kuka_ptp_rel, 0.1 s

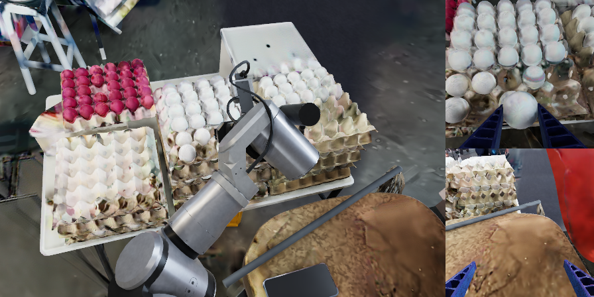R joints 42 -55 -7 -133 -23 2 -65, 334 -318 272, 92 26 -29, 26 -97 -3, 103. L joints -69 33 -27 -74 20 88 38, 633 218 345, 66 24 -71, 33 -94 0, 41. Camera 126 224 953, 60 2 -80, 12 -99 6

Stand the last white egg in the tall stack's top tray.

L: PTP_REL {A1 -0.79, A2 -0.82, A3 -0.31, A4 1.39, A5 -0.32, A6 -0.41, A7 -0.14}
L: GRIP(34.3)
